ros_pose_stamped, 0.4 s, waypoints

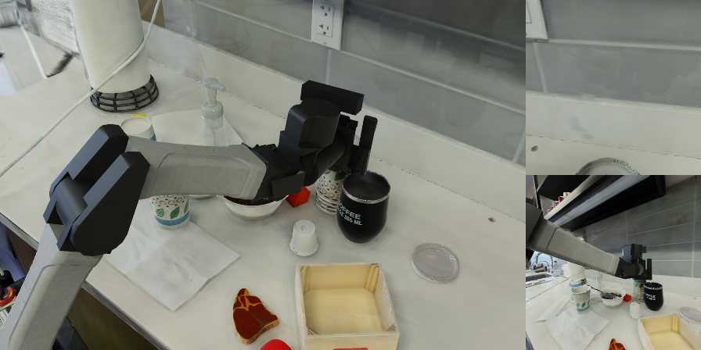R 639 -4 136, 93 34 -17, 34 -94 1, 74. Camera 41 -487 696, 50 59 -64, 77 -64 0
pose: {position: {x: 0.6387, y: -0.0042, z: 0.1361}, orientation: {x: -0.753, y: -0.137, z: -0.635, w: 0.107}}
gripper: {position: 0.0740}

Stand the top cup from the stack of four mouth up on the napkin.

pose: {position: {x: 0.6409, y: 0.0004, z: 0.1286}, orientation: {x: -0.762, y: -0.120, z: -0.627, w: 0.103}}
